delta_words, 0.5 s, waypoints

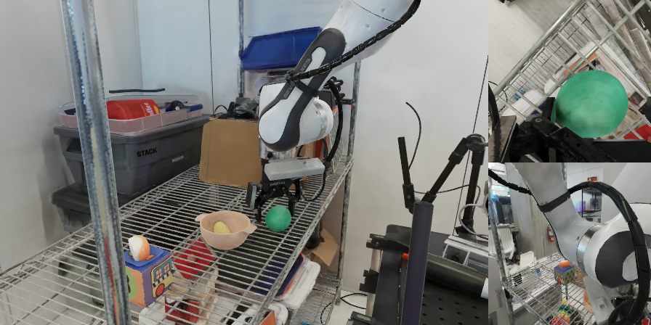R 80 440 869, 0 100 0, -94 0 -35, 88. Camera 469, 0 31 95, 100 0 0

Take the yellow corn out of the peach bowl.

R right 3 up 33 near 8 tipaway 0 close 1
